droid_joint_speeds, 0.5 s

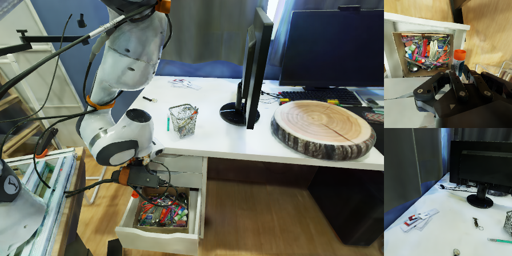R joints 14 56 12 -146 -4 197 -47, 247 206 -114, -15 14 -98, -94 28 19, 25. Camera 311 -322 500, 23 78 -58, 96 -29 0

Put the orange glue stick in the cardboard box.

[0.04, 0.40, -0.05, 0.34, -0.05, 0.06, 0.00, 1.00]
